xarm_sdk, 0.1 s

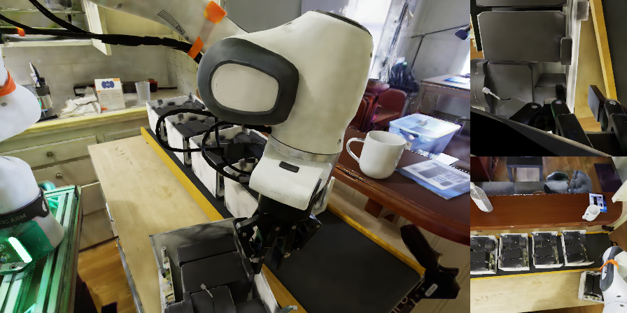R 464 -374 154, -14 1 -99, 99 -5 -14, 31. Camera 313 -607 496, 32 81 -49, 94 -35 3
arm.set_servo_cartesian([464.3, -374.1, 153.8, -172.0, -0.1, 87.1])
arm.set_gripper_position(297)

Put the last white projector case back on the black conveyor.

arm.set_servo_cartesian([463.7, -373.7, 151.0, -172.0, -0.1, 87.1])
arm.set_gripper_position(296)
